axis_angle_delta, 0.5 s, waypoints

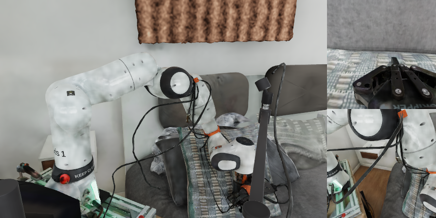R 445 -477 67, 6 -6 -100, -67 74 -8, 0. Camera -457 -546 830, 84 43 -33, 45 -89 0

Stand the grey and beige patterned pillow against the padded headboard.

position: 0.9 0.8 0.0; rotation: -0.99 -0.12 0.01 0.1; gripper: 0.0
